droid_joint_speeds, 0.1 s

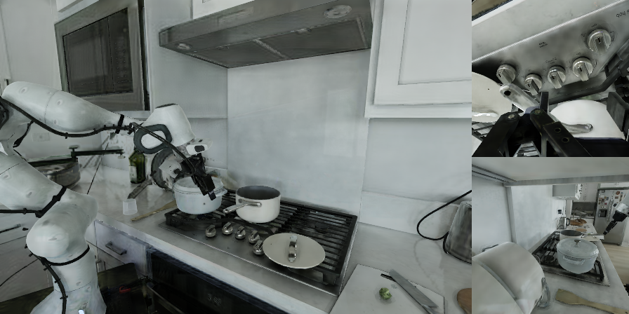R joints -20 -42 8 -151 9 133 -18, 420 -82 201, 39 -5 -92, 3 100 -5, 62. Camera 69 -796 477, 54 83 -17, 84 -55 0

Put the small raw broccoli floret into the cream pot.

[-0.14, 0.25, -0.09, 0.14, -0.09, 0.24, -0.10, 0.29]
